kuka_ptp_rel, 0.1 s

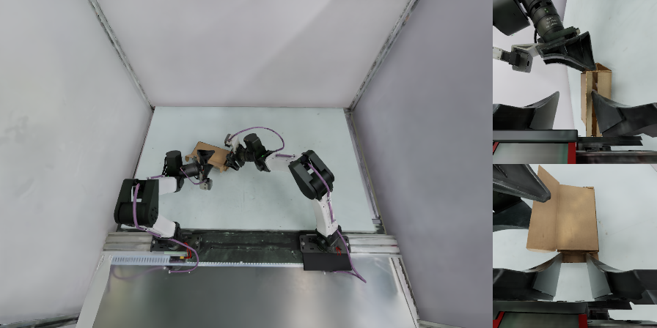R joints 40 121 74 17 -27 -14, 375 98 68, 30 84 -45, 94 -34 -1, 54. L joints -1 88 27 29 58 103, 346 172 116, 43 -86 -27, -34 13 -93, 70. Camera -179 2 985, 50 2 -87, 1 -100 -1

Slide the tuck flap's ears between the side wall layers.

R: GRIP(53.2)
L: PTP_REL {A1 -0.03, A2 -0.08, A3 0.10, A4 -0.35, A5 -0.07, A6 0.26}
L: GRIP(70.6)
